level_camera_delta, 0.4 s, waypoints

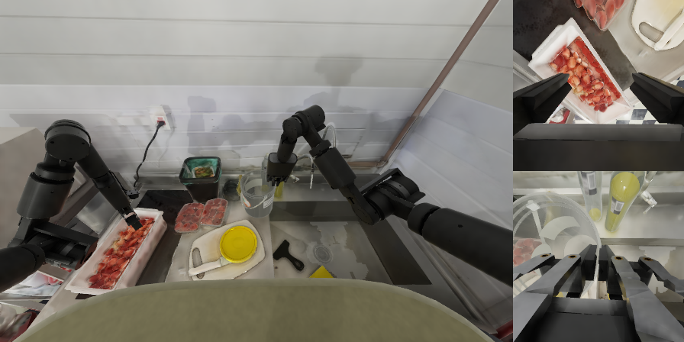R 91 521 509, -2 94 33, 100 2 0, 4. L -432 530 323, -1 100 -6, 75 -3 -66, 78. Base. Camera 937, 1 66 75, 100 -1 0

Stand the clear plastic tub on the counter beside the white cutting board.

R500500500500500500496 L500500500500500500500 B504499500
